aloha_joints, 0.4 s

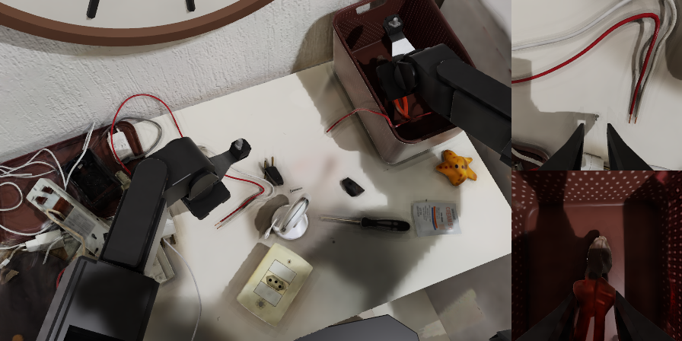R joints -43 20 58 -49 -48 -15 45, 696 -224 46, 45 -2 -89, 17 -98 11, 37. L joints 25 -21 -34 70 24 -39 -77, 527 173 36, 3 -5 -100, -88 -47 0, 23. Torso joints 20. Base. Camera 237 136 834, 38 -7 -92, -19 -98 0
[0.439, -0.359, -0.597, 1.219, 0.420, -0.687, -1.343, 0.23, -0.742, 0.355, 1.010, -0.858, -0.838, -0.263, 0.777, 0.37, 0.020, 0.000, 0.000, 0.000]

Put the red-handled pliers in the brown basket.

[0.445, -0.359, -0.616, 1.207, 0.423, -0.709, -1.322, 0.24, -0.742, 0.355, 1.011, -0.854, -0.839, -0.263, 0.777, 0.49, 0.020, 0.000, 0.000, 0.000]
